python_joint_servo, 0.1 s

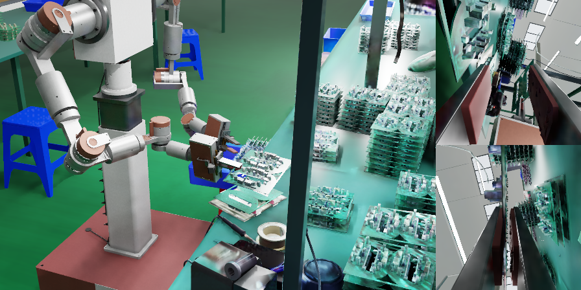R joints 131 -70 -164 -93 -45 76 -166, 575 -265 144, 99 -16 -1, 2 21 -98, 4. L joints -83 -86 147 -78 121 32 134, 464 24 67, 86 -50 -5, 16 17 97, 28. Torso joints 98. Base. Camera 1070 -1702 918, -33 85 -42, 93 36 0
right.servo_j([2.292, -1.219, -2.865, -1.615, -0.781, 1.325, -2.897])
right.gripper.move(0.004)
left.servo_j([-1.442, -1.509, 2.568, -1.357, 2.114, 0.559, 2.347])
left.gripper.move(0.028)
torso.move(0.098)
base.move(0.000, 0.000, 0.000)

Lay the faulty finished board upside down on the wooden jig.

right.servo_j([2.267, -1.303, -2.865, -1.498, -0.838, 1.307, -2.897])
right.gripper.move(0.000)
left.servo_j([-1.434, -1.459, 2.557, -1.362, 2.152, 0.577, 2.249])
torso.move(0.118)
base.move(0.000, 0.000, -0.001)
